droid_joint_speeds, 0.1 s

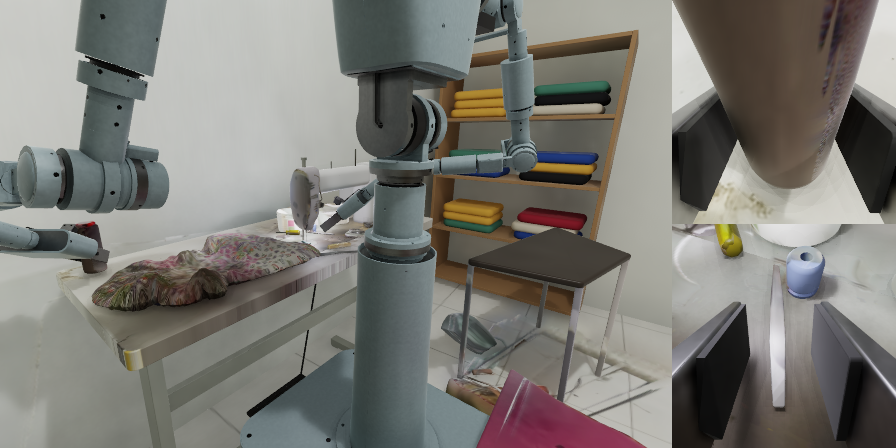R joints 85 -68 -108 -95 25 34 -8, 420 -239 32, 70 30 -65, 40 -92 1, 32. L joints -104 -78 86 -64 -71 59 83, 634 388 46, 55 -66 -51, -77 -64 0, 49. Camera -337 578 343, 63 -73 -26, -75 -66 0

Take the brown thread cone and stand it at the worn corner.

[0.00, 0.00, 0.00, 0.00, 0.00, 0.00, 0.00, 0.64, -0.01, 0.00, 0.00, 0.04, -0.01, -0.01, 0.04, 0.72]
